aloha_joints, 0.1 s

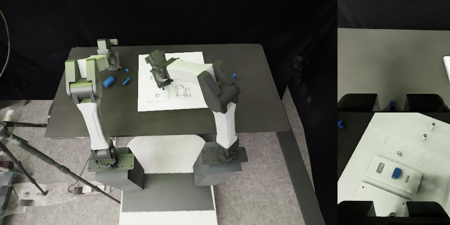R joints 38 113 81 -27 11 13, 369 6 47, 51 15 -85, 36 -93 6, 9. L joints 1 123 83 -5 1 1, 529 261 23, 70 -1 -71, -1 -100 0, 7. Camera -192 2 830, 46 -2 -89, -6 -100 -1
[0.025, 2.140, 1.440, -0.090, 0.026, 0.023, 0.09, 0.662, 1.980, 1.414, -0.478, 0.198, 0.226, 0.13]

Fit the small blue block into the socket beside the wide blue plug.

[0.025, 2.121, 1.455, -0.122, 0.026, 0.023, 0.00, 0.658, 1.945, 1.422, -0.504, 0.191, 0.222, 0.00]
